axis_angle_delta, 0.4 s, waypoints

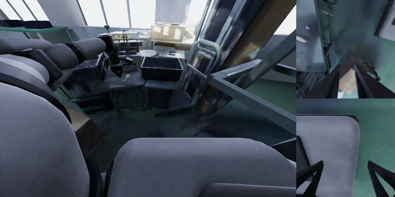R 153 -199 -261, 0 1 -100, 0 -100 -1, 89. L 596 259 194, 1 -5 -100, -97 -24 0, 29. Base. Camera 63 60 505, 70 -1 -72, 0 -100 1

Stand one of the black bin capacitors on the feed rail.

right position: 0.0 0.0 0.0
left position: 0.0 0.0 0.0; rotation: 0.45 -0.71 0.55 0.1; gripper: 2.8
base: 1.9 0.3 -1.4
